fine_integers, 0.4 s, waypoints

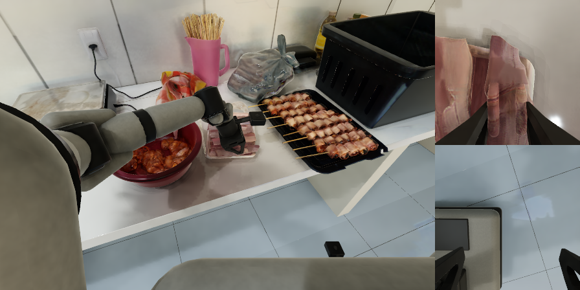R 236 -282 -252, 29 -1 -96, 0 -100 1, 89. L 545 -4 38, 5 -39 -92, -99 -12 0, 34. Base. Camera 66 60 541, 70 1 -71, 0 -100 -1
23605,-28156,-25183,30992,-50,4588,8920,54489,-352,3840,21232,-18909,4378,3378,0,0,0

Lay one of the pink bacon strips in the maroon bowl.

23615,-28170,-25169,30987,-69,4562,8920,54274,239,12579,20505,-17999,5732,2932,-7,-13,3
